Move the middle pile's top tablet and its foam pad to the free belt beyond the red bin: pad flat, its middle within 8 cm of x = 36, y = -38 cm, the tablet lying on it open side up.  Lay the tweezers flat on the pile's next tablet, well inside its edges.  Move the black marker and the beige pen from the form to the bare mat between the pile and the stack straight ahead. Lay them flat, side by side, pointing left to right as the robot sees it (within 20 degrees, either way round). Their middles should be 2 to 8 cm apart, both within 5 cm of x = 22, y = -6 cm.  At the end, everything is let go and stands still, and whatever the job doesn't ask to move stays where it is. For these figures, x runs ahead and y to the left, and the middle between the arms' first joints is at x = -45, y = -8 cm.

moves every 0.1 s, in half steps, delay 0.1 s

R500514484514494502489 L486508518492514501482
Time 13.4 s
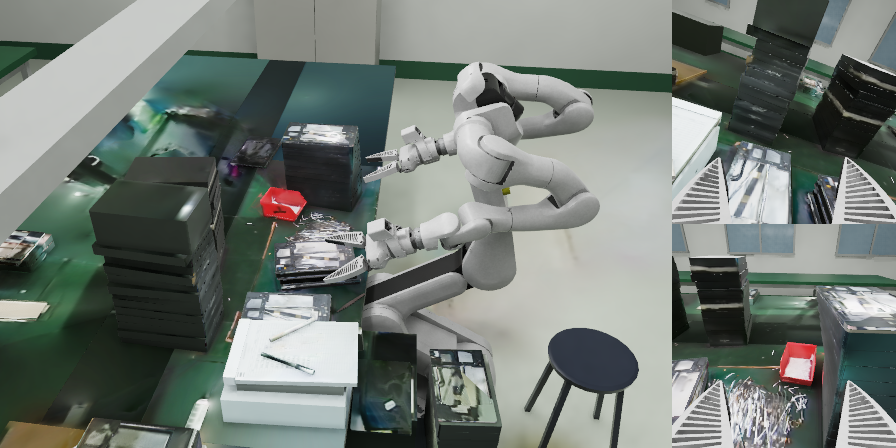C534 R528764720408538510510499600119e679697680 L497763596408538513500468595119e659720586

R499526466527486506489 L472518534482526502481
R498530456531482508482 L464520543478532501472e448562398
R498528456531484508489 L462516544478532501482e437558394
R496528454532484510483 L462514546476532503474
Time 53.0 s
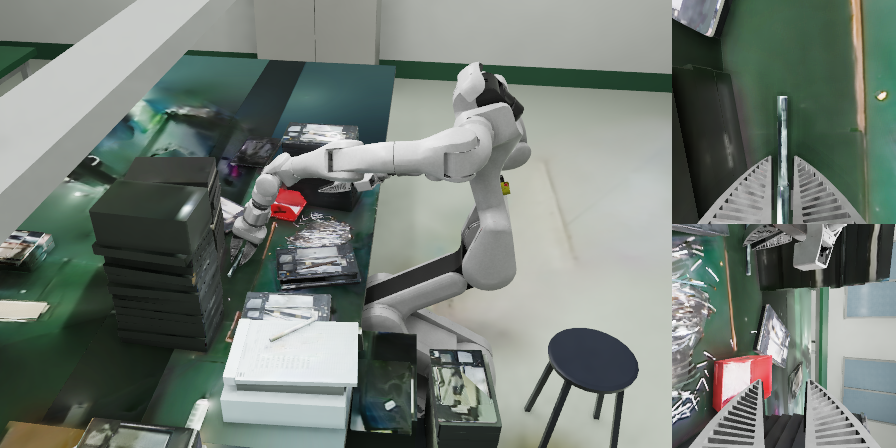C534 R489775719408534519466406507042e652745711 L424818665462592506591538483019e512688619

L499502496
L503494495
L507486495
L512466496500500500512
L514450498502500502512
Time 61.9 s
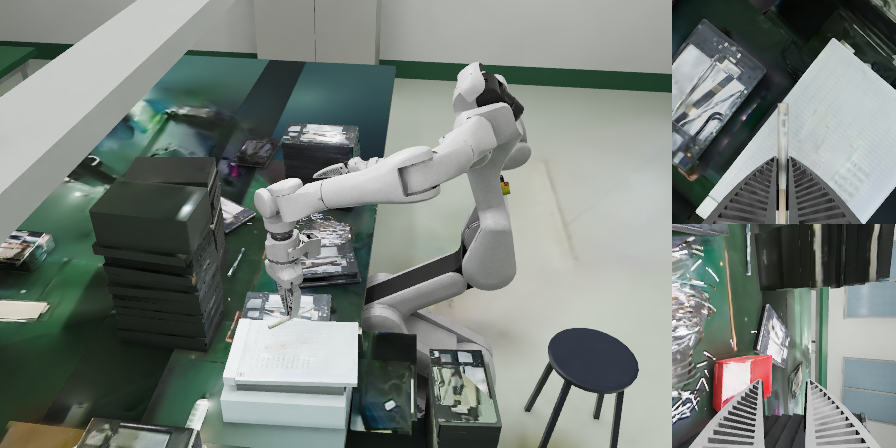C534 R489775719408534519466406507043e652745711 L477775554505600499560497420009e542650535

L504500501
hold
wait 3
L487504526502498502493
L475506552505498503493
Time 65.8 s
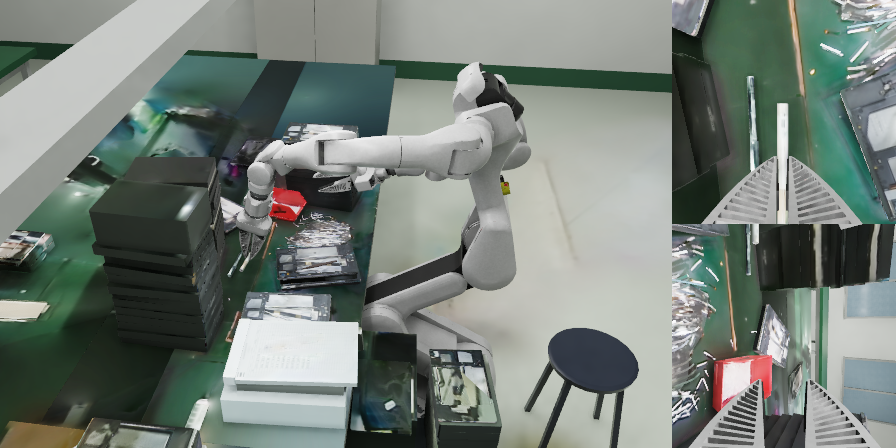C534 R489775719408534519466406507043e652745711 L436806656477597509595524479009e507674602

L487554538499490506493
L492558529501494506493e509560539
L496548517e507550521
L501540504
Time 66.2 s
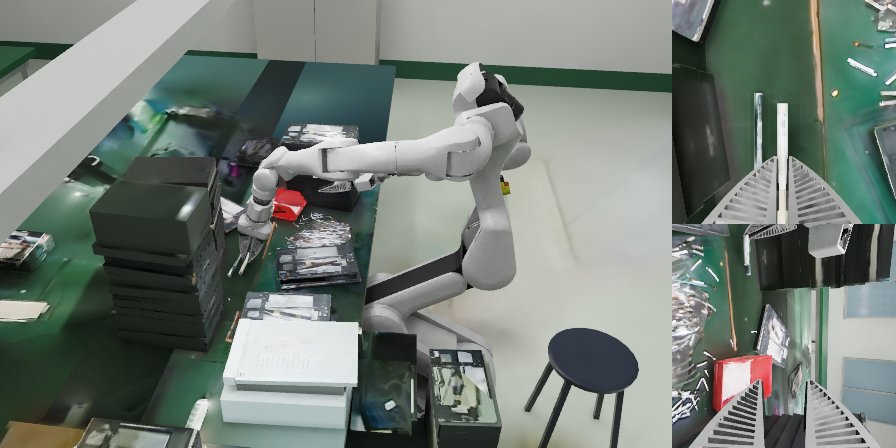C534 R489775719408534519466406507043e652745711 L433816662473596509595528484009e508682610

L500522500498498500514
L500508502498498500513
L500504500500500500511
hold
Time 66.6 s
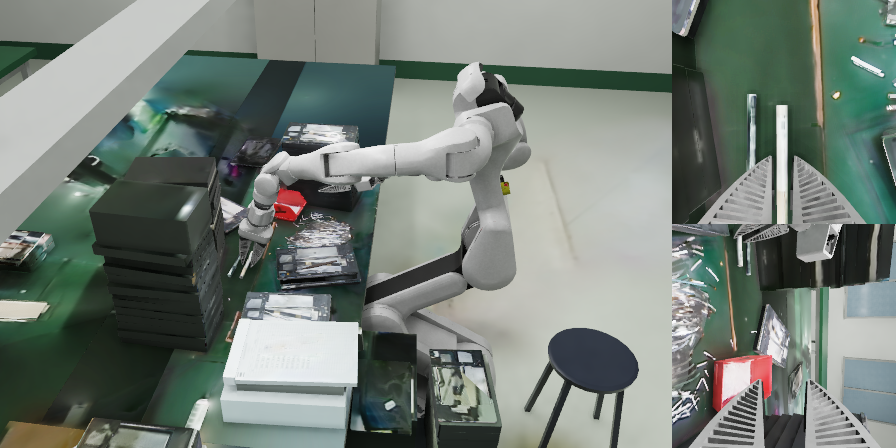C534 R489775719408534519466406507043e652745711 L433818663473596508595528485020e509686612

hold
hold
hold
L502488500
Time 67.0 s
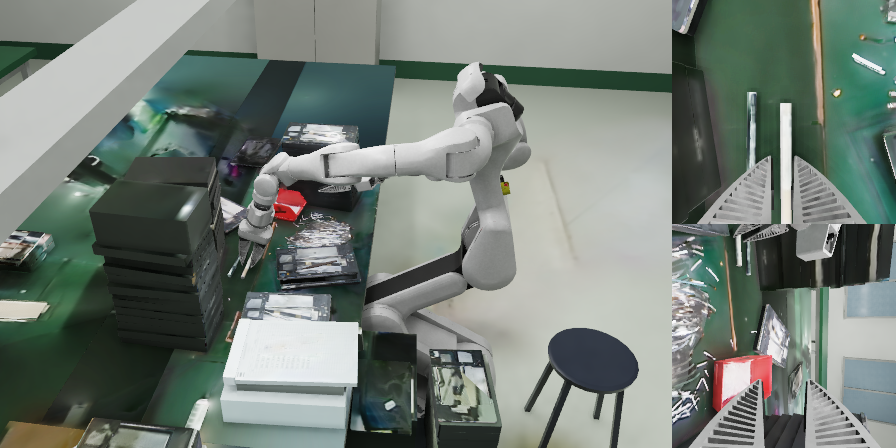C534 R489775719408534519466406507043e652745711 L433818662473596508595528485020e509685611

L506476499
L509450493500498500512
L513430490500498500512
L511418490500498502521
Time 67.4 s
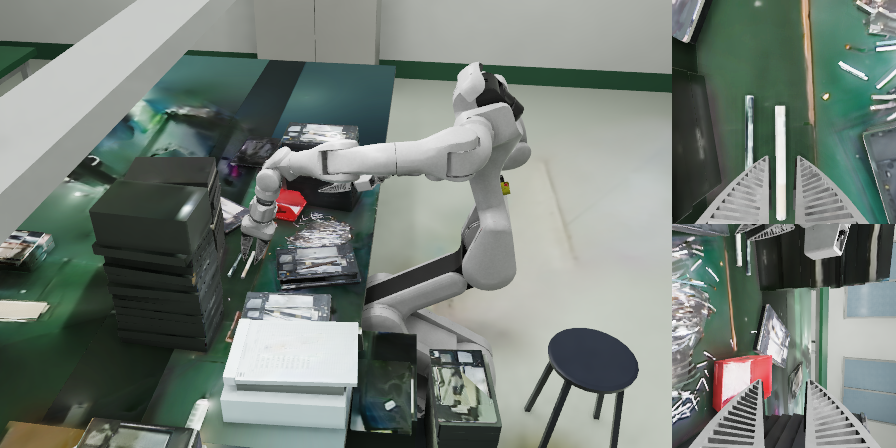C534 R489775719408534519466406507043e652745711 L437811662474596508595527484030e508680607

L511418488500498502516
L503448492498498502508e498472470
L495478495e498494484
L503504492
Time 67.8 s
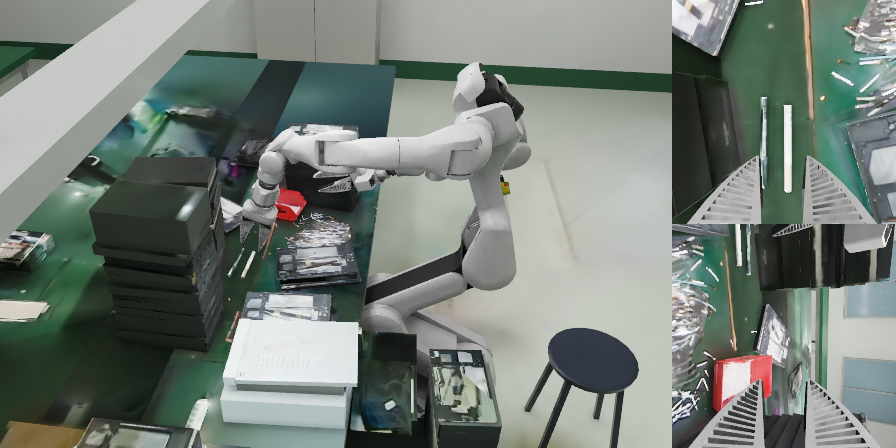C534 R489775719408534519466406507043e652745711 L438800662472596508595529485045e507672602

L503504494
L501502494
L501502494
L501502496
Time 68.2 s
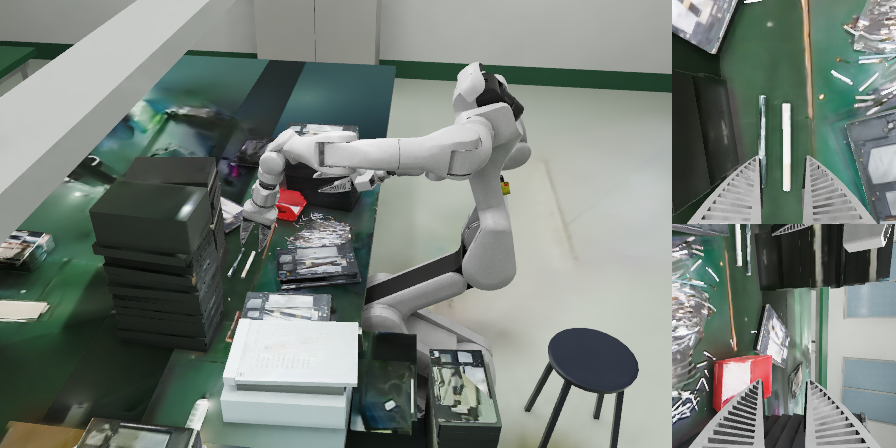C534 R489775719408534519466406507043e652745711 L438800661473596508595528485045e507673601

hold
hold
hold
hold
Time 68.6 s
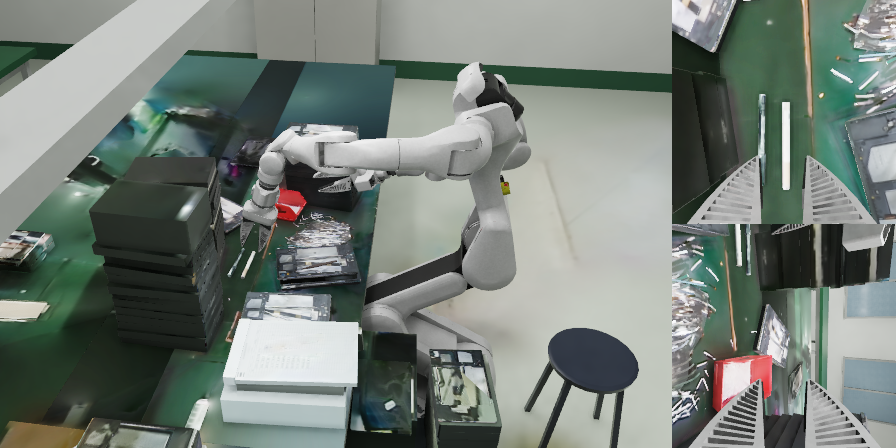C534 R489775719408534519466406507043e652745711 L438800661473596508595528485045e507673601

hold
hold
hold
hold
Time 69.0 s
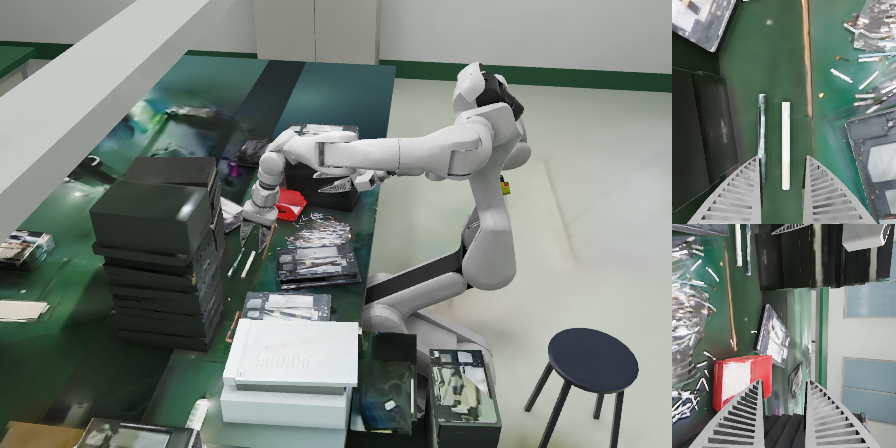C534 R489775719408534519466406507043e652745711 L438800661473596508595528485045e507673601

hold
hold
hold
hold
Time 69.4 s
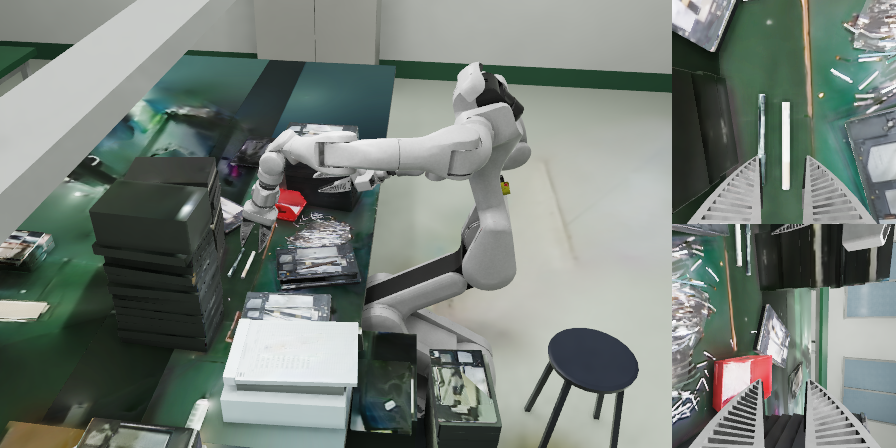C534 R489775719408534519466406507043e652745711 L438800661473596508595528485045e507673601

done
